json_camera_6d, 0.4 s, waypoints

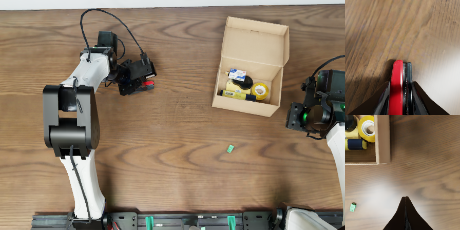R 343 12 789, 7 3 100, 98 18 -7, 0. L -98 -101 958, 55 18 82, 25 90 -36, 27. Camera 895, -1 -33 -95
{"right": {"position": [0.343, 0.012, 0.789], "rotation": [0.185, -0.982, 0.019, 0.980, 0.184, -0.073], "gripper": 0.000}, "left": {"position": [-0.098, -0.101, 0.958], "rotation": [0.800, -0.401, -0.445, 0.248, 0.898, -0.364], "gripper": 0.027}}

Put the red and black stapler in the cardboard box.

{"right": {"position": [0.342, 0.012, 0.789], "rotation": [0.178, -0.984, 0.019, 0.982, 0.176, -0.071], "gripper": 0.000}, "left": {"position": [-0.048, -0.138, 0.884], "rotation": [0.720, -0.461, -0.519, 0.311, 0.883, -0.352], "gripper": 0.016}}
